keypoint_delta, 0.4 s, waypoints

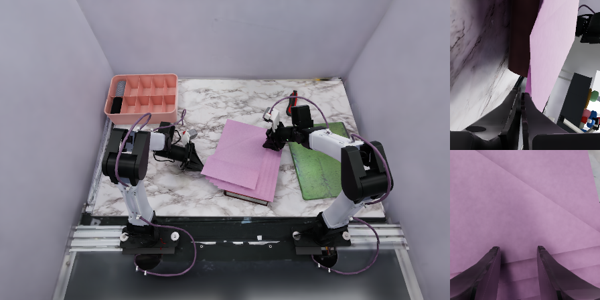R 178 864 535, -72 60 35, 47 4 88, 31. L -72 883 423, 91 41 -6, 41 -91 1, 0. Camera 946, 1 87 49, 100 -1 0

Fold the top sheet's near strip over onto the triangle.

R500515497508510498505512489 L517448531500504508499504508
